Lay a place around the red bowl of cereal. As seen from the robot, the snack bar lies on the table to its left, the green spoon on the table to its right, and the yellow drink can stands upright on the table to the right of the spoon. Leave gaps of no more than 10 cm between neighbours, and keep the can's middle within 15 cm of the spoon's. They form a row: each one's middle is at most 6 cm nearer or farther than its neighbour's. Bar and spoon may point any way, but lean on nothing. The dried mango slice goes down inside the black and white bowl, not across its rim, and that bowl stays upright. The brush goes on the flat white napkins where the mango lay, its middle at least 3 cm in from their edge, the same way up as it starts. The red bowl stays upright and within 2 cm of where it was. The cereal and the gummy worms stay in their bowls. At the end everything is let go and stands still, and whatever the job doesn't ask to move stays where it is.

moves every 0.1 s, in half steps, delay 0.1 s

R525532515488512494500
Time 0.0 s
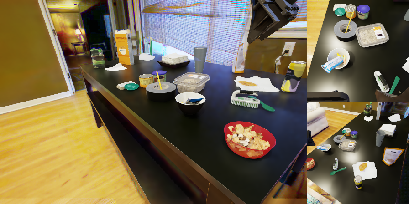C528 R572516366457569558580499561073

R550564529478526486500
R574590558467540482500
R586612572459546480500
R596626576453552480500
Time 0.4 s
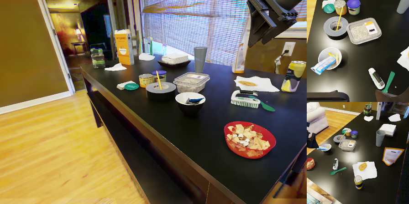C528 R580523375468576557588501548073

R603628571451552481500
R607632566448554483491
R608634564447552486491
R601636554446550488491
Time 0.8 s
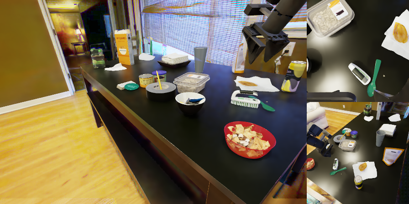C528 R593539389485587547597502526064

R592634544446546490495
R561622522459532493483
R535608503473520495490
R516574483482512495493
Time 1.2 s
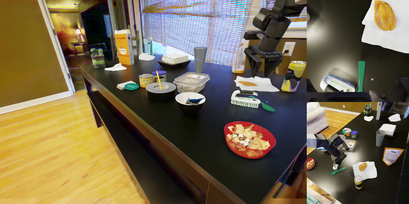C528 R606557400496595531600503505043

R508550485489508496507
R507542483489506496500
R509544478487504495500
R508544476487504495500
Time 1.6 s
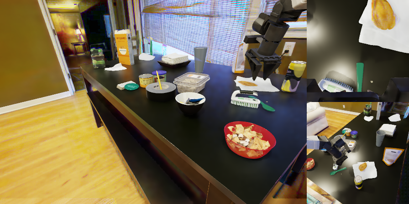C528 R607559401496595531600503502042

R508544474487504495500
R508542474487504495500
R508530480489504496500
R505512491
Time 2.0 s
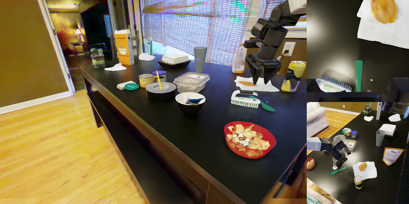C528 R608565398498597525600501501042

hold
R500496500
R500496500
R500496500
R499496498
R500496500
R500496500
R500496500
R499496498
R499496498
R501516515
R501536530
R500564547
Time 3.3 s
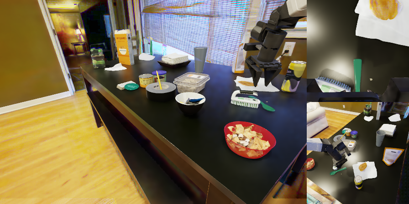C528 R608566398499597524600501500042

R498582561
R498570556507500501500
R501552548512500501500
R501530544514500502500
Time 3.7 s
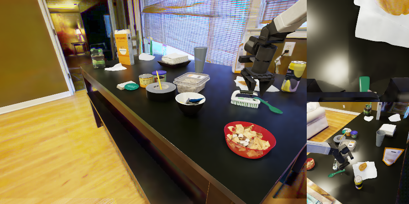C528 R607579401500598519600500500042

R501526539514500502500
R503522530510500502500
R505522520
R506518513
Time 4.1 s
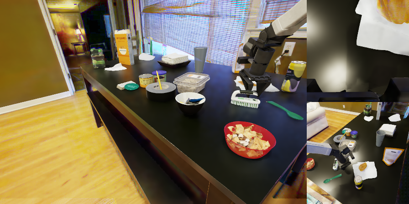C528 R607581404499597524600501500042

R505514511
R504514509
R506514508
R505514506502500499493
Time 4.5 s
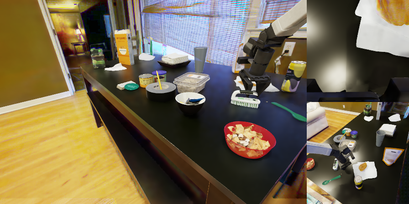C528 R607581405499597525600501499042

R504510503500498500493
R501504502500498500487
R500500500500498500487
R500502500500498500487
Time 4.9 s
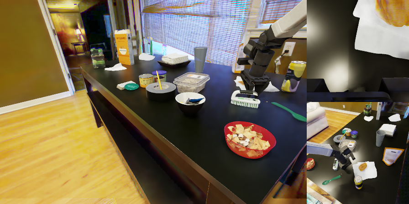C528 R608582406500597525600501499015

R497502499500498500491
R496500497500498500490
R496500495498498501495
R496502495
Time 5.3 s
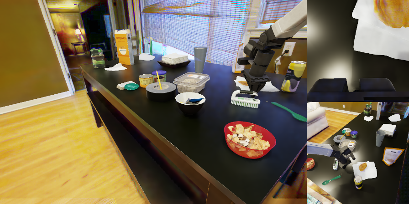C528 R608582406500597526600501499000

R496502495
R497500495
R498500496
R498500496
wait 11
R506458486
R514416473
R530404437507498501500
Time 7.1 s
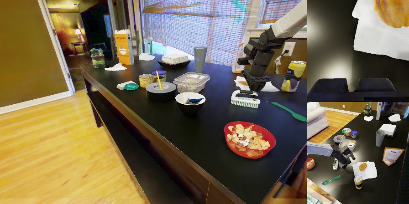C528 R608582404500598522600500500000

R543392418521498503500
R554400394529500504514
R554420399533500504506
R542440407535500503510
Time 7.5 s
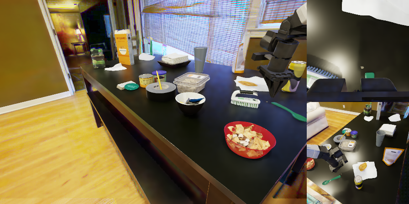C528 R617570381501598521600499500011

R534450408533498504500
R523462436529498504533
R517472461524498504523
R507480497522498505513
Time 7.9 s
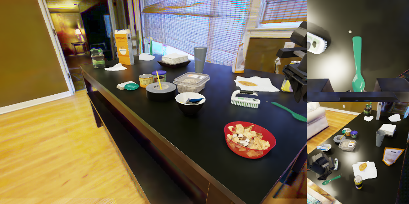C528 R622567364501597525600498500031

R501484511520498504500
R498482523520500504500
R497480526520500504500
R497480526520500504500
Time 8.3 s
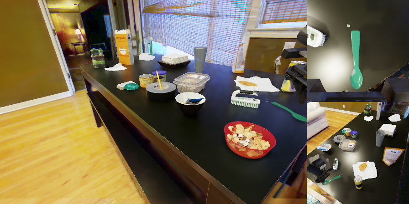C528 R623567361501597525600498501035

R497480526520500506500
R497484526518502505500
R498492519512502503500
R498498510
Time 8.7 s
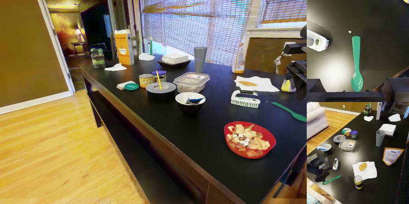C528 R623565363500595532600500501035

hold
hold
hold
R501520515
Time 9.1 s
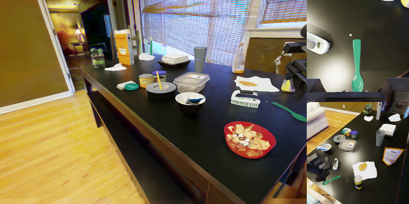C528 R622564364499594534600500501035

R499540531
R499568545497498499500
R501586548
R501576539
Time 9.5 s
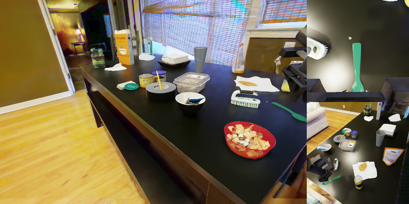C528 R622571367499594533600500501035

R500558533
R500544524
R502540513
R502534504
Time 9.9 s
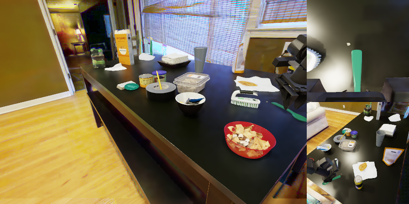C528 R622579372499594534600500501035

R502524499
R502518499
R501516497
R502518495493498499500
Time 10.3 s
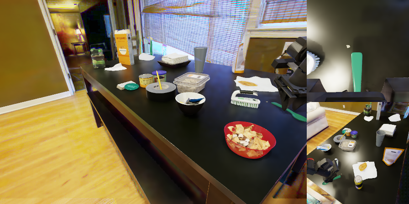C528 R622580373499593536600501501035

R501518493493500499500
R501514493
R502506499
R501500502500500500493
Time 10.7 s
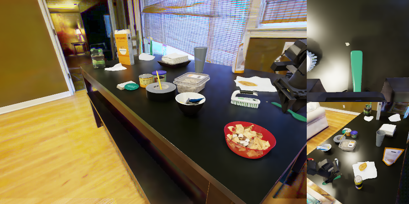C528 R622582372499594534600500501035

R501500502500500500493
R501500502500500500487
R501500502500500500487
R501500502500500500487
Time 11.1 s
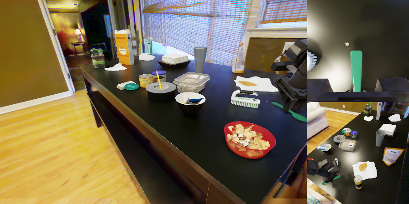C528 R623582372499594533600500502014

R498500501500500500492
R498500501500500500495
R498500501500500500492
R498500501500500500495
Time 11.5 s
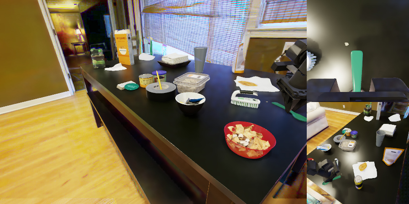C528 R623582372499594533600500502013

R498500501500500500495
hold
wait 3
R491452504504494500490
R481406507506488499490
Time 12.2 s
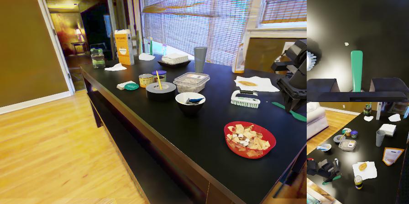C528 R623582372499594533600500502013

R453406452503468501490
R425420399501450502490
R399458360495440503490
R393494336482440500490
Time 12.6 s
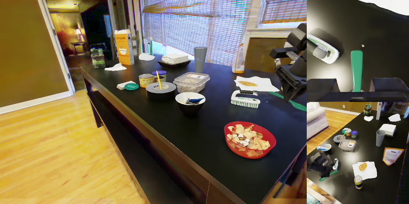C528 R612569365491592539598500522013

R382504375481442493490
R373498419489446492490
R377504461500456496490
R388514489506468499490
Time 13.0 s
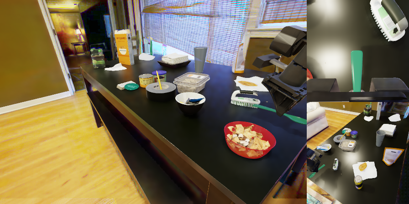C528 R589571347480595525582502557013

R440530500507486501490
R479542501507498501490
R501532511508504503490
R510530511507504501490
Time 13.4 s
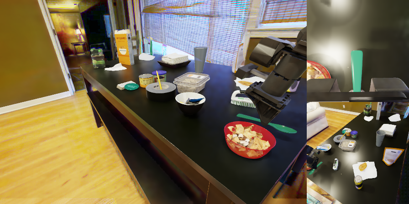C528 R582577345478595523577502564013

R510522511507504501490
R506518513507504501490
R507512510504504500490
R510508506
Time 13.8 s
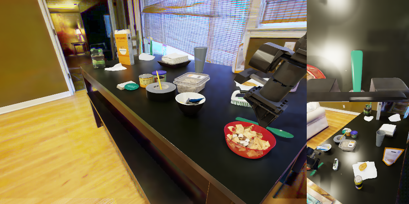C528 R582580346477594524577502564013

R511502504
R510500502
R510500502
R511500499
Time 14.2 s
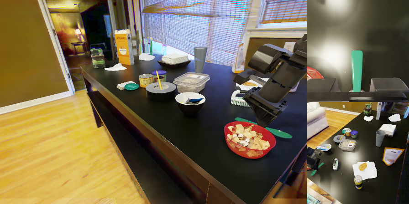C528 R582580347477594524577502563013

R509500500
R505498502
R503494505
R501494506
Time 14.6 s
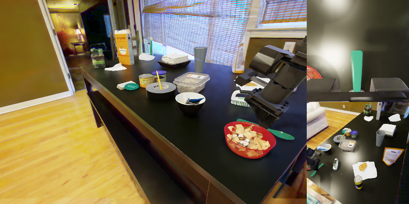C528 R583581346479595524578502563013

R500494504
R497494504
R496496502
hold
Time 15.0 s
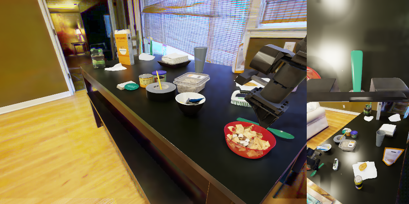C528 R583580347479594525578501563013

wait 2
R498500501501498502518
R500500500501498502518
R499500498500500500516
R499500498
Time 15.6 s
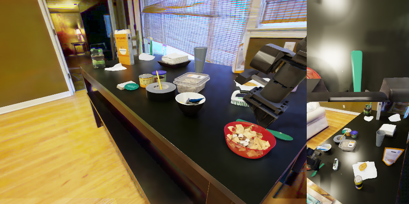C528 R583580347478594526578501563031

hold
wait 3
R495472504503500501500
R492442511504500505500
R487422511504502505500
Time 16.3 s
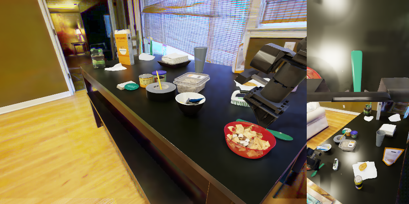C528 R583578347478594526578501563029

R482414509504504503500
R456430510494516496500
R436450506483530488500
R406450512478540491500
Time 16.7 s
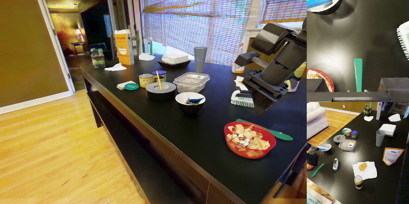C528 R577567351476592530580501561029

R396448514477548493500
R398440513478554495508
R398436513478556495508
R401440516478558495512
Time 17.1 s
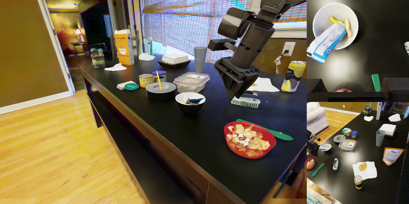C528 R554553358479593529590507542038

R406444516477560493507
R415456516475558490513
R420464514473554486507
R454510502471540476520
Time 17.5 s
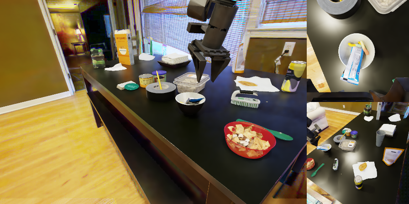C528 R533541366482594528598513517054

R489554485469528468515
R524566471470518466509
R530554470477510471500
R522526476487506482500
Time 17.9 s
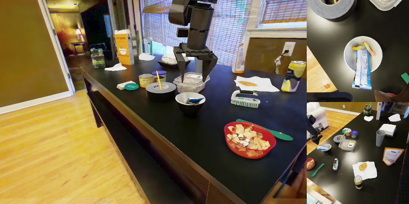C528 R530546367493598520600506507069

R509508487494504492500
R503506492497504495500
R499506494
R499506494
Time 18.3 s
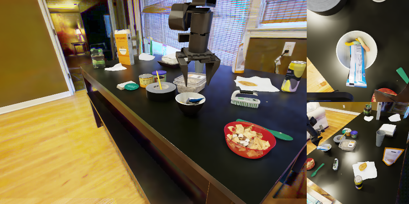C528 R532547365498598517600502505069

R498508496
R501512497
R502512499
R500506500
